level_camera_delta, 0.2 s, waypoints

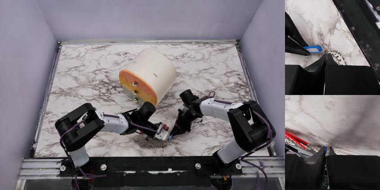R 146 947 325, -45 88 -11, 82 37 -43, 4. L 105 920 280, 82 45 -35, -44 12 -89, 3. Camera 965, 0 87 49, 100 0 0

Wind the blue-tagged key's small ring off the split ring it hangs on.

R500501500499499500496 L499504497498501501497
